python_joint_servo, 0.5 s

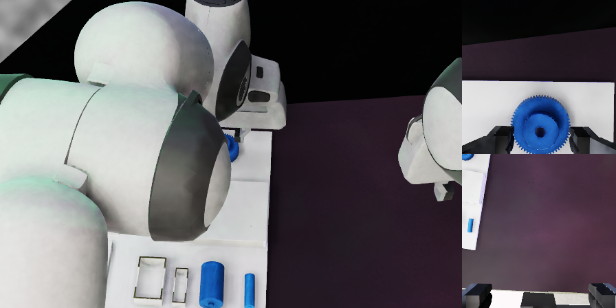R joints 0 -37 -1 -159 -1 119 45, 325 -255 303, -4 0 -100, -1 -100 0, 78. L joints -24 48 2 -91 -3 139 36, 643 -6 47, 0 0 -100, -19 -98 0, 46. Camera -113 78 968, 61 -8 -79, -13 -99 0
right.servo_j([0.002, -0.653, -0.016, -2.771, -0.012, 2.083, 0.793])
right.gripper.move(0.078)
left.servo_j([-0.414, 0.842, 0.040, -1.590, -0.046, 2.432, 0.623])
left.gripper.move(0.046)

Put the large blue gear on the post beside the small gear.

left.servo_j([-0.414, 0.868, 0.041, -1.587, -0.041, 2.454, 0.617])
left.gripper.move(0.047)
